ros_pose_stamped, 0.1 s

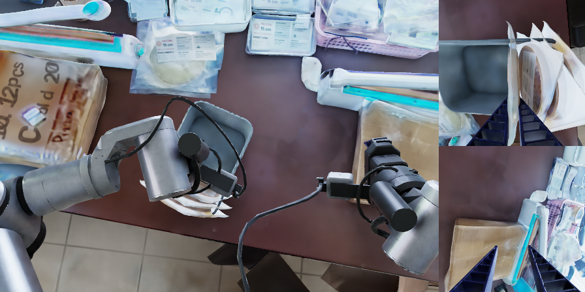R 422 -214 202, 51 14 -85, 82 23 53, 48. L 355 130 122, 11 -13 -99, -95 27 -14, 15. Camera 175 41 1095, 24 4 -97, 15 -99 0
right_pose: {position: {x: 0.4224, y: -0.2141, z: 0.2018}, orientation: {x: 0.581, y: 0.766, z: 0.218, w: 0.167}}
right_gripper: {position: 0.0484}
left_pose: {position: {x: 0.3553, y: 0.1303, z: 0.1222}, orientation: {x: -0.597, y: 0.798, z: -0.085, w: 0.007}}
left_gripper: {position: 0.0145}

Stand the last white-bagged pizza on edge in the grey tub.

right_pose: {position: {x: 0.4225, y: -0.2140, z: 0.2021}, orientation: {x: 0.581, y: 0.767, z: 0.218, w: 0.166}}
right_gripper: {position: 0.0498}
left_pose: {position: {x: 0.3543, y: 0.1301, z: 0.1180}, orientation: {x: -0.595, y: 0.800, z: -0.083, w: 0.005}}
left_gripper: {position: 0.0000}
